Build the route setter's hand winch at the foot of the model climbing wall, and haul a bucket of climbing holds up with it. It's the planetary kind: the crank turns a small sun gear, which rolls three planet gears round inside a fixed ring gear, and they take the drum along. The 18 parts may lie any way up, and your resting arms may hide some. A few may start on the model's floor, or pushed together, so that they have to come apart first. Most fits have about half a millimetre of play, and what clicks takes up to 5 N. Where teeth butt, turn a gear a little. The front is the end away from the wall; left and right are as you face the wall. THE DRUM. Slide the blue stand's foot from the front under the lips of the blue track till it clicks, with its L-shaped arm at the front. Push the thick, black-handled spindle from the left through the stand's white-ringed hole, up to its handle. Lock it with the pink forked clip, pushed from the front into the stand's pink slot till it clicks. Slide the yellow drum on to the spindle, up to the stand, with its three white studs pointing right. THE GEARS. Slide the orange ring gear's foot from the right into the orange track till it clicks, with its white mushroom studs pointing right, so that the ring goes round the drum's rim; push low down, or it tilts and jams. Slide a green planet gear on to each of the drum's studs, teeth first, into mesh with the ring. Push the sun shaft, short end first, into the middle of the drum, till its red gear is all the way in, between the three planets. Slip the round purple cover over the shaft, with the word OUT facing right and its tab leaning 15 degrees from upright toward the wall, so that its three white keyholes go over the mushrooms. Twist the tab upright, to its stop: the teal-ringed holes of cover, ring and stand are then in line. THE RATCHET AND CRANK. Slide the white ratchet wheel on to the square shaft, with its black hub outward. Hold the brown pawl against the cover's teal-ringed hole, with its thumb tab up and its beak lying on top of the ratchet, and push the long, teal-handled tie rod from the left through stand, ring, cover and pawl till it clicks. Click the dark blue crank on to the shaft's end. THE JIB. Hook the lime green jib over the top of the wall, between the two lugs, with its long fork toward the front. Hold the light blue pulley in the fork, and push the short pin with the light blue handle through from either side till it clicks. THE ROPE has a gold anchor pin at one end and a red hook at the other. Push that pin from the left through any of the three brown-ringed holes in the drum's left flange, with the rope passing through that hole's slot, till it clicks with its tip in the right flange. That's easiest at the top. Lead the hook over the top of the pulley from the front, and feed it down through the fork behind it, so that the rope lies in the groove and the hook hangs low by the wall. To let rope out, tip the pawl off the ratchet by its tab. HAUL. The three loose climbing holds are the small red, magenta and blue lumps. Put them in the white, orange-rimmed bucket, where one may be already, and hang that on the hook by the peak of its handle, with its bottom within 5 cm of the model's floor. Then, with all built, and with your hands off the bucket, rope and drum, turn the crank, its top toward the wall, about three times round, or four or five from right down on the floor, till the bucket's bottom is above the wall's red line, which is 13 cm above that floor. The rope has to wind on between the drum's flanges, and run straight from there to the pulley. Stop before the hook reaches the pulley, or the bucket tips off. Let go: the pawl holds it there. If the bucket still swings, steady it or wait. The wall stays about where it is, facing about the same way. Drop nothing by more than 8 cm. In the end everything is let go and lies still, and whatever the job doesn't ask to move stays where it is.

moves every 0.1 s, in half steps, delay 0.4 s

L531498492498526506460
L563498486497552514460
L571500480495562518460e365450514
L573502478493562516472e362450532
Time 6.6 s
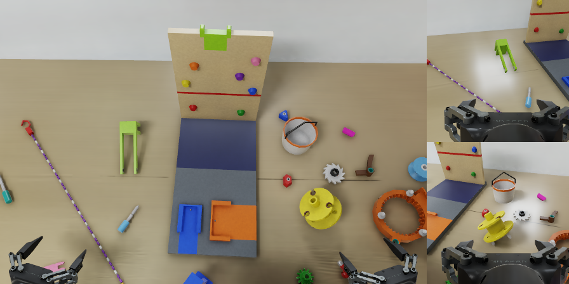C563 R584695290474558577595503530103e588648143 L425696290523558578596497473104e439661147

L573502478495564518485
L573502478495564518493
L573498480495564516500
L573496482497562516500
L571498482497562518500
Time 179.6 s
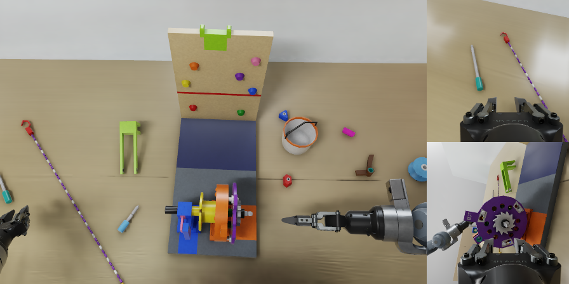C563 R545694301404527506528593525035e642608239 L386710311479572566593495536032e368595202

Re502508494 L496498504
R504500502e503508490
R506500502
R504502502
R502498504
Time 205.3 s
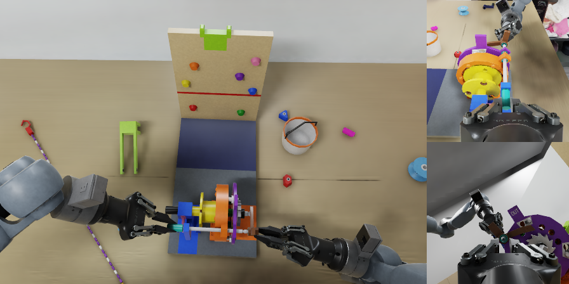C563 R527688293405474518502552586018e636637239 L486689294570571495496498400015e371626232

R490498497e497514488
R488498499e497518486
R486498499
R490498499
R492498500
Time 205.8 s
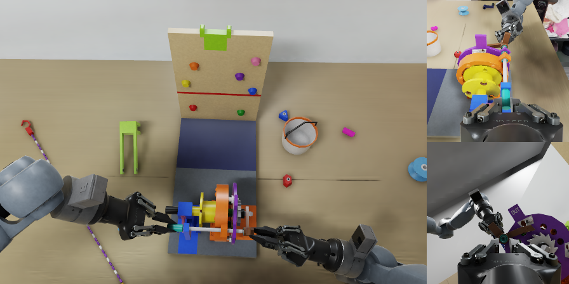C563 R524688293405474518502552585018e636639238 L486689294570571495496498400015e371626232

R488498499
R484498499e494516492
R490498499e497516488
R492498500
R488498499
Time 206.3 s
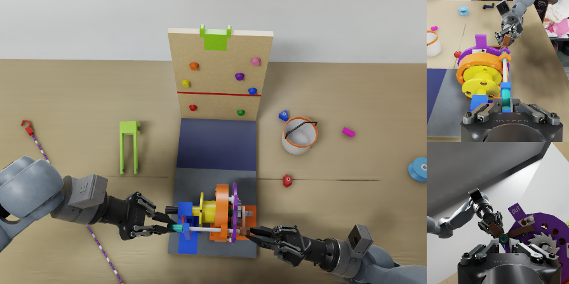C563 R522688293405474518502552585018e635641236 L486689294570571495496498400015e371626232

R484498499
R488498499
R490498497
R490498497e496512494
R490498497e496512494
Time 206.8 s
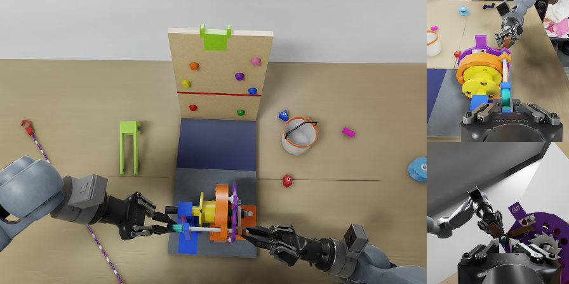C563 R520688293405474518502552585018e635643235 L486689294570571495496498400015e371626232

R490498499
R490498497
R500500500500500500490
hold
hold
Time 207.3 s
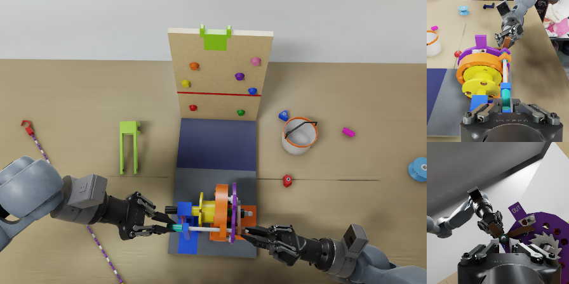C563 R520688293405474518502551586018e635644234 L486689294570571496496498400015e371626232

hold
R498500500500500500514 L502500500500500500516
R498500500500500500506 L502500500500500500516
L500502500500500500514
L492508504500498502505
L492508504
L494506502
L496504502
hold
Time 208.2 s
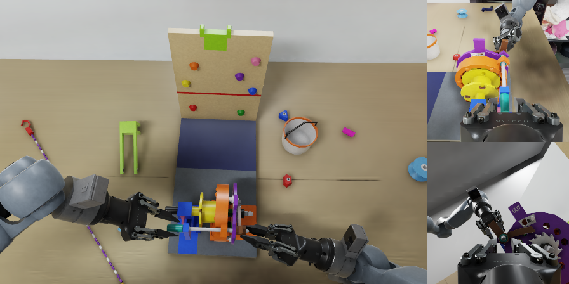C563 R520688293405474518503551586024e635644234 L487688294571570495495498400029e371626232

hold
R516504497 L490490499
R530508494 L480476501
R558518495502500494500 L462456506
R577524493505498488500 L447446507
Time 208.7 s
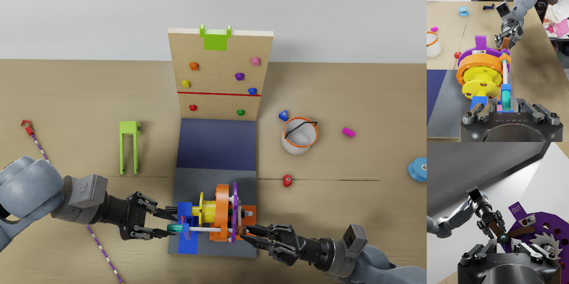C563 R520688293405474518502551586023e635643234 L486688294570571495496498400030e371625231

R564520500507496482500e517476477 L415450515
R542514505509492479500e513478481 L393458518
R526504508509494485500 L376464525
R520504507507498488500 L376462523
R516504505505498488500 L427476518
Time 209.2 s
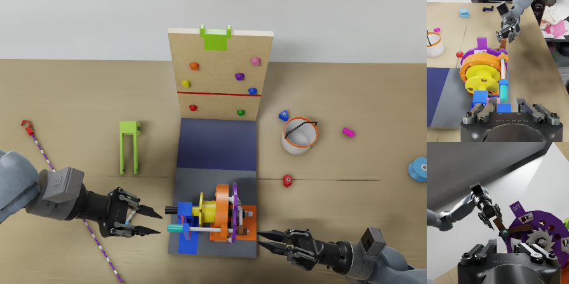C563 R532692290403480514502549587023e637639231 L474679294570571494495497400030e369619225

R518502505507496486500 L477492513
R520502505509494485500 L504496500
R524502507509494481500 L504496500
R528502508511494481500 L502498500
R526500508511494481500
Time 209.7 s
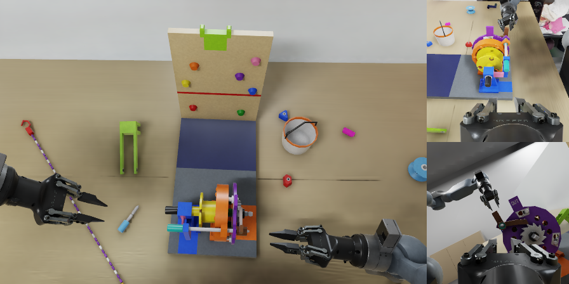C563 R536693290401490508503544590023e640635229 L452673298570571496496497400030e367611217

R536504506516490471500
R548504507522488463500
R561504514529488454500
R568508510531484448500
R571502512535484446500
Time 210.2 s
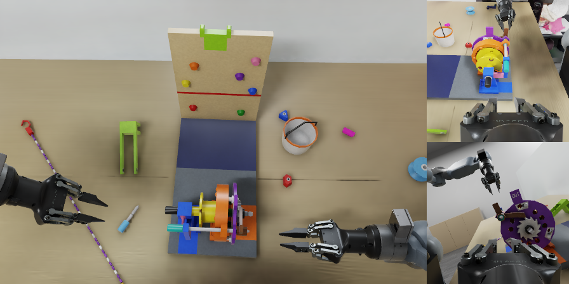C563 R542695290400508501504535594023e642627228 L452673298570571496496498400030e367611217

R570504510535486446500
R570504508535486448500
R568504508537484448500
R572504508537484448500
R572502506537484450500
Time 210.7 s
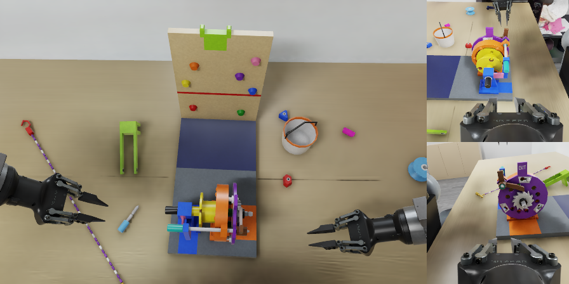C563 R560699291415553496500508600023e646613221 L452673298570571495496498400030e367611217

R574506504537482450500
R574506504537482450500
R576508505537480452500e488434465
R580512499535478452500e486430471
R584516495533478452500
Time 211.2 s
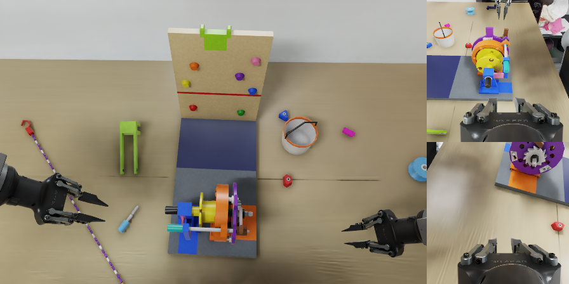C563 R583703294455589512479476595023e646598208 L452673298570571495496498400030e367611217

R582514497531476454500
R588516495529474454500
R592518498527474456500
R599520494523472457500
R604520496523468457500e495472522
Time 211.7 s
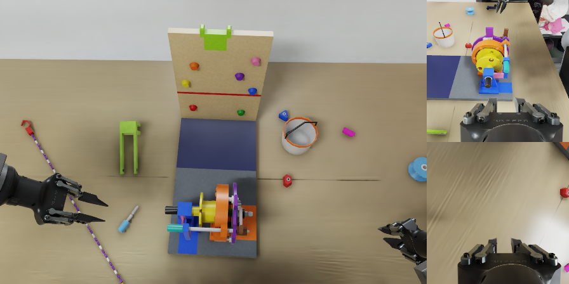C563 R604706296490592537450463578023e643585201 L452673298570571495496498400030e367611217

R616522497519468457500e496478530
R619526495513466459500
R620522499510464463500
R620522497506464466500
R616520499504468468500
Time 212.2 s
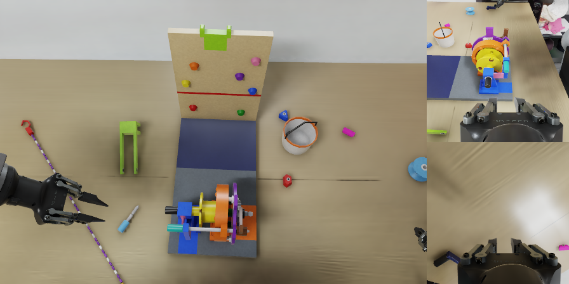C563 R629709298511579561417474550023e641578202 L452673298570571495496498400030e367611217

R610516501504470470500
R568510498501484484500
R534504496500498494500
R504500500
hold
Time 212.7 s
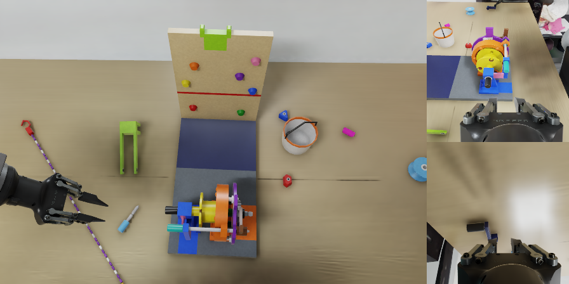C563 R657714300511569572401501513023e642579207 L452673298570571495496498400030e367611217

R504500498
R504500498
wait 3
R503518516
R506534536
R503536542
R510528541
R510524535
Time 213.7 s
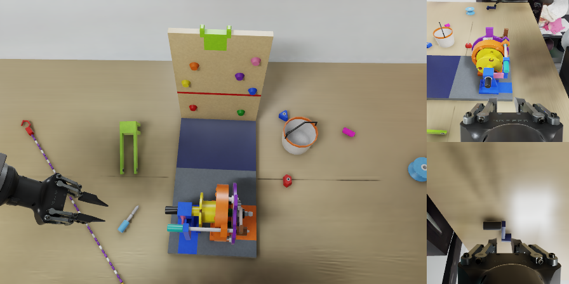C563 R661715299512568572401504512023e643582208 L452673298570571495496498400030e367611217

R508522531
R507510518
R504502508
R502498502500502500477
R500498504500502502477
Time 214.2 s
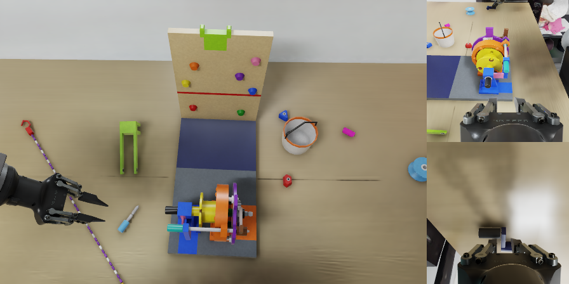C563 R662724308511568572401504512023e645592211 L452673298570571495496498400030e367611217

R498498504500500502486
R498498502500500500493
R500500500500500500493
R500500500500500500493
hold
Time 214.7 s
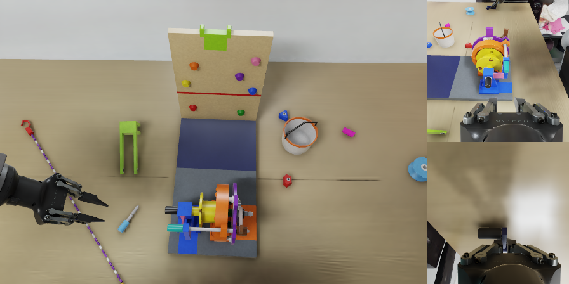C563 R663725309512569572401503513007e646594211 L452673298570571495496498400030e367611217

hold
R500474500
R500450500
R500436504
R494440502
R494464502
R494490500
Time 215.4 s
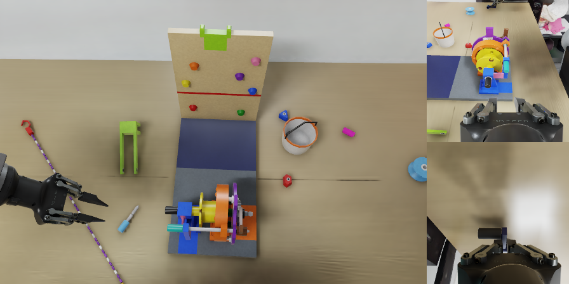C563 R664720309512569572401504513007e645591210 L452673298570571495496498400030e367611217

R494504498
R498502498
hold
hold
hold
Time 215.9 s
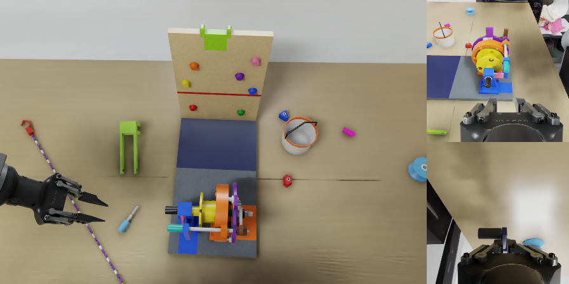C563 R663712310512568572401504513007e643584208 L452673298570571495496498400030e367611217

R458498497490500501494
R416494495478498503494
R376480503474496504494
R364478502472496504494
R354478503470496506494
R356478503470496506494e509524517
R355478505472494506494e514550527
R358482499470494504494
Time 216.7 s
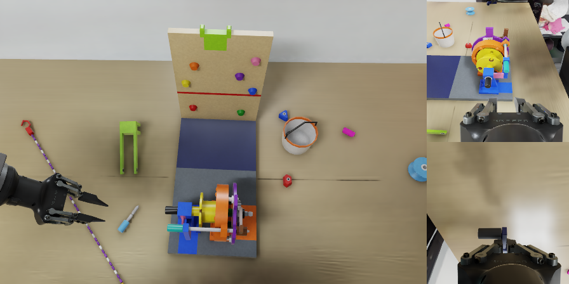C563 R647711307511580559401505512007e643582207 L452673298570571495496498400030e367611217

R364482500472496504494
R369478506476496505494
R379480507476496505494
R383480509476496507494
R391480511478498505494
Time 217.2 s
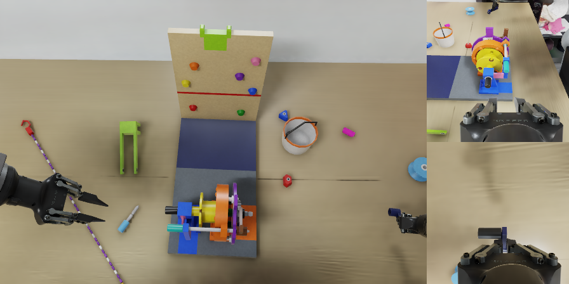C563 R612708305507595531401504510007e645596213 L452673298570571495496498400030e367611217

R397482508478498503494
R399482506476498501494
R403480506474498498494e457420644
R391478509472498500494e435424646
R383480509472500500494
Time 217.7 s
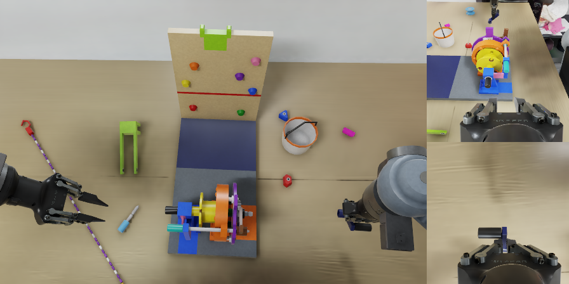C563 R578704303501600504400501506007e639625238 L452673298570571495496498400030e367611217

R379482507470500500494
R379484505470498500494e389450618
R437490512484500499494e432464564
R489498515
R508502508
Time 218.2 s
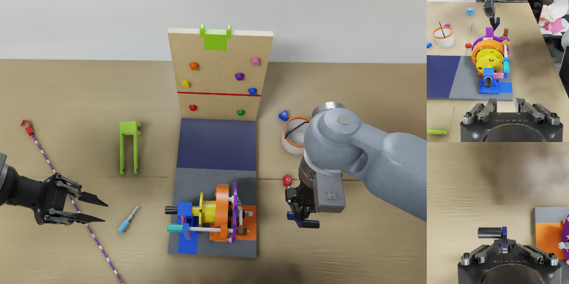C563 R550700301499598479400500504007e626613268 L452673298570571495496498400030e367611217

hold
hold
hold
hold
R494500502498502502494
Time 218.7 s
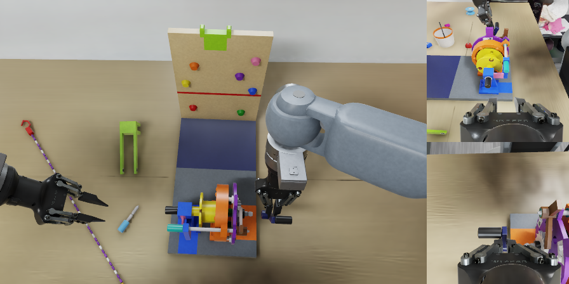C563 R538698302499595469400500503007e614607282 L452673298570571495496498400030e367611217

R488498501496502506494
R478500501e485474511
R472502502e475462519
R486498503
hold
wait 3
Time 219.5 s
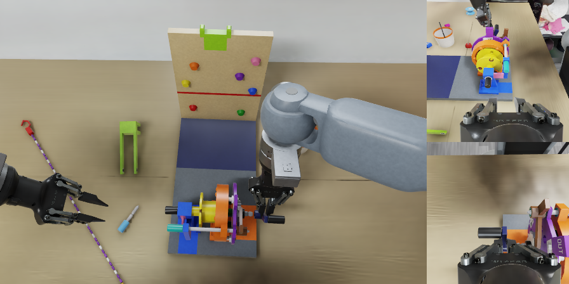C563 R533698303496594467400497504007e611603284 L452673298570571495496498400030e367611217

R496500502
R494500502
R490500499e483468509
R490500499498500502493e479458513
R494498504
R492500504
R486500499e477474511
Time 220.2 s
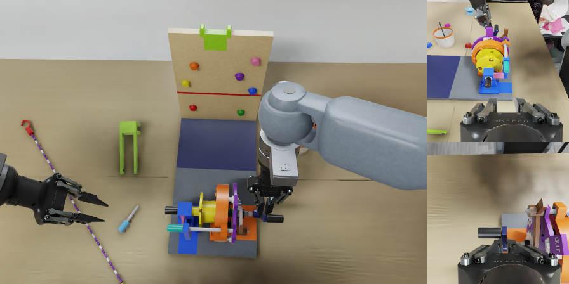C563 R532698303496594467400497505007e610602284 L452673298570571495496498400030e367611217

R486498499e475466513
R494498502
R490498501
R484498501
R486498499e479478509
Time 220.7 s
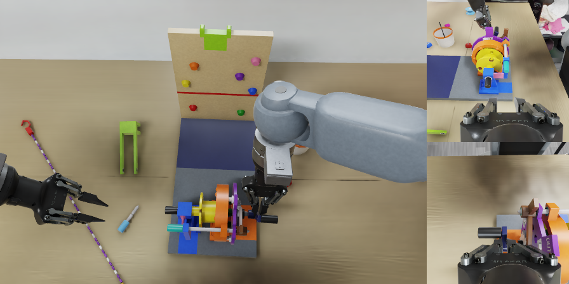C563 R530698303495594466400497505007e606595286 L452673298570571495496498400030e367611217

R486498499e477476509
R488498501
R488500501
R490498499
R490498499
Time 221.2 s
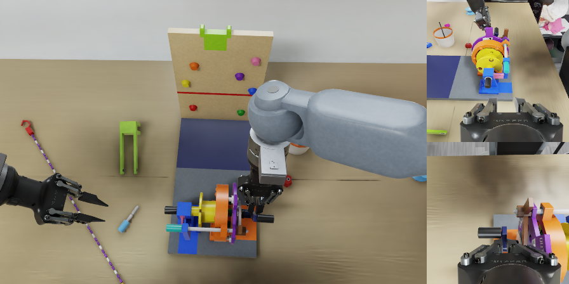C563 R528698303496594466400497505007e603591288 L452673298570571495496498400030e367611217

R490498499
R490498499
R490498499
R490498499
R490498499
R490498499
R490498499 L500520528506474494530
R492498500 L499542558511448491530
R492498500500500502514 L491560556509440490521
R492498500500500502508e488488503 L497558558511440489506
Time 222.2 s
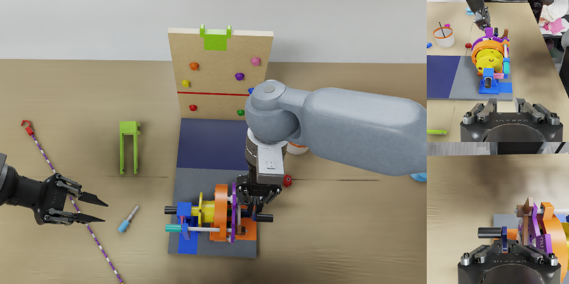C563 R527698303497594466400498504007e601590288 L452673298570571495496498400030e367610216

R492498500500500502506e488484503 L497560556511438489500
L501560556511438489500
R504488504 L503560554509440487500
R507476510 L505558556511438487500
R511450523 L503558556511438487500
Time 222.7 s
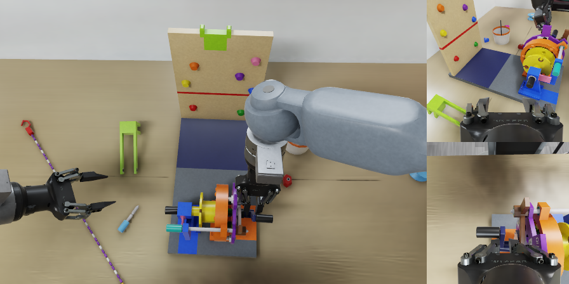C563 R527698303496594466400497505016e600588288 L450683316568562539545507411059e367604209

R512432527500504502500 L507558555511440485500
R517442523498512508500 L502558560511438487500
R523462511495518510500 L500562562511438487500e545660555
R528474504495524512500 L499554556511444489500e560656542
R528474502493526516500 L491552550509450489500
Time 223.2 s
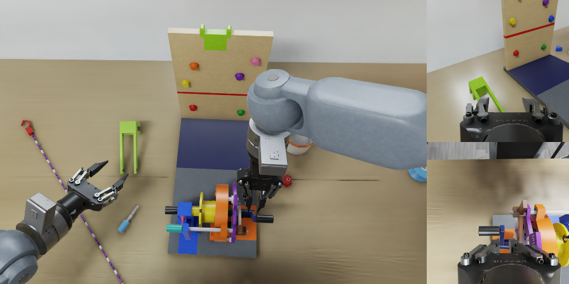C563 R527690305495594465400496505016e602585287 L448697334538548579588508453059e368615216

R536468498489534523500 L492528530504472494500
R542464499488542527500 L495512510500492500500
R552462501486550531500 L492500502
R550460499484552533500
R554466501484554535500
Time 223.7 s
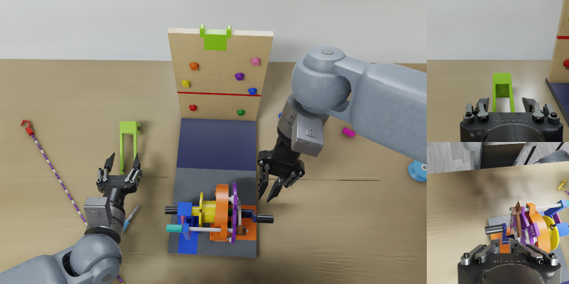C563 R533679307472588463406482528016e616585275 L448710349498538593600499503059e379648229

R552466499486554535500e573552384
R554474497484554535500e561556379
R548474497484552537500
R548480499484554535500
R550484499484554535500
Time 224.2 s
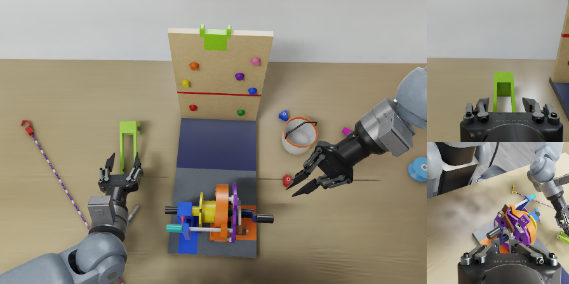C563 R545669308435571474434465567016e635591253 L447711349497538593600500503059e381650230

R550488495482552537500
R550492497482552537500
R550496497482554535500
R548498497484554535500
R546502497484552537500
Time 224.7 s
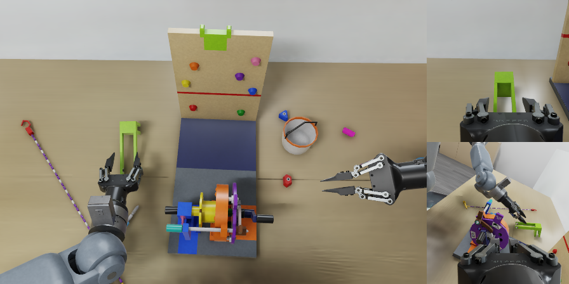C563 R559662309410543506488462592016e645603222 L447710349497538593600500503059e381650230

R546504497484552539500e486488427
R546514497484552537500e486482439
R547526493482552537500
R522518493489528523500
R496510492496506508500
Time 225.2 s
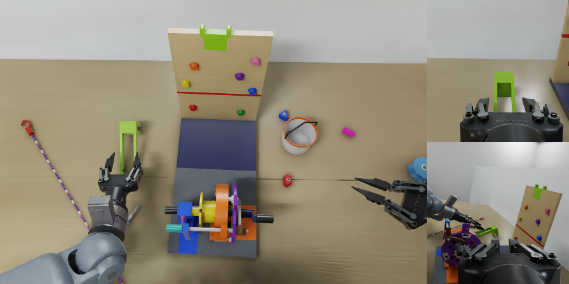C563 R574659311413515547545481588016e645607196 L447710349497538593600500503059e381650230

R492500502
R494502500
R496502500
R496502500
hold
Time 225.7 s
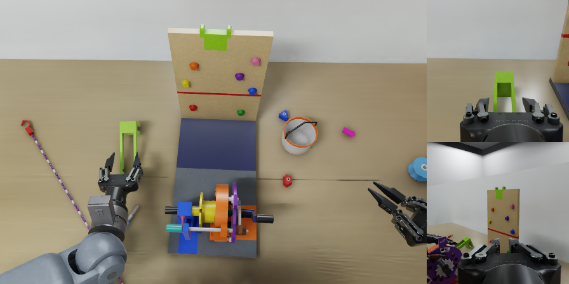C563 R582662310428505569569499573016e642605187 L447710349497538593600500503059e381650230

hold
hold
hold
L499510524
L497520550
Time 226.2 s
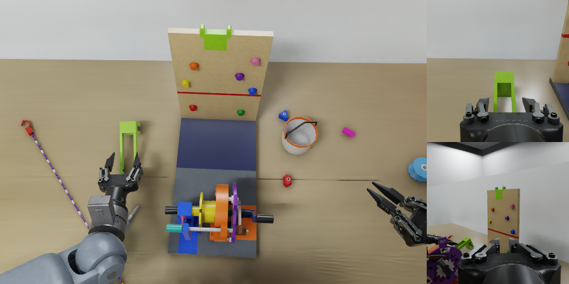C563 R581662310428505569569500573016e642605187 L447710349497538593600500503059e381651231

L495522558
L493520550
L493518542
L496516538
L497508522e512516503
L500502508e506512494
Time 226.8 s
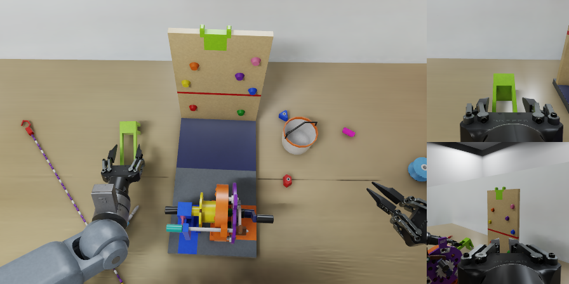C563 R581662310428505569569500573016e642605187 L447714357497538593600500503059e384653234

L500504500500500500460
L502504500500500500460
L502502500500500500460
L502502500500500500460
L502502500500500500460
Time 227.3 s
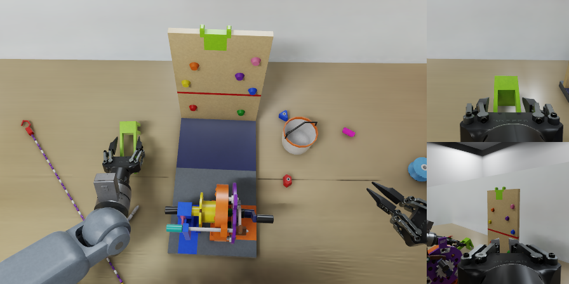C563 R581662310428505569569500573016e642605187 L446716363497537593600501503054e386656236

L502502500500500500460
hold
hold
L500478498
L500452498
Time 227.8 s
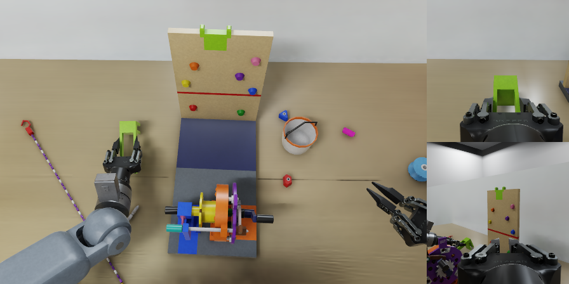C563 R581662310428505569569500573016e642605187 L446716364497537593600501503044e386656236

L500430502
L502424506
L504452504
L502478504
L500494502
L498496502
L498496502
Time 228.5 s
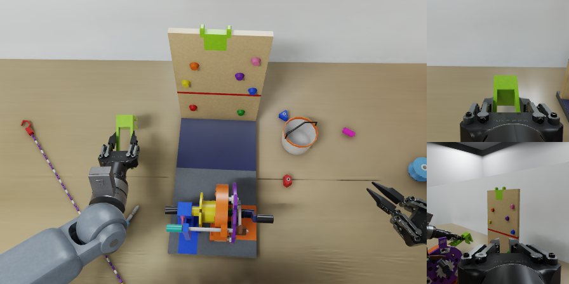C563 R581662310428505569569500573016e642605187 L447704363497538593600501503044e384653235

L498494502
L498496502
L500496500
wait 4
L486462503
L474426504496502500490
L473386510496502500490
L485374509496502498490
L497366510494502498490e488472499
L501366512494504500490e495484510
